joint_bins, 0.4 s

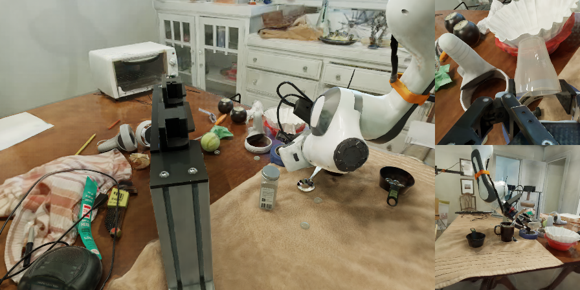R joints 6 30 -17 -128 -125 136 9, 590 -228 59, 55 -72 -43, -83 -41 -37, 51. Camera 391 529 499, 45 -73 -52, -86 -52 -1

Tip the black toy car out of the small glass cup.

130 128 126 128 126 130 130 147
